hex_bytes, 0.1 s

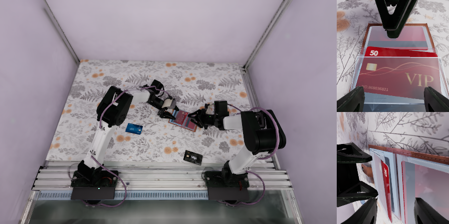R 162 817 427, -72 58 37, 51 81 -28, 37. L 75 828 458, 85 44 -31, -34 0 -94, 59. Camera 850, 4 87 49, 100 -4 0

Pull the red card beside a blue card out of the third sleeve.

800800800800800800A8180080080080080080060C
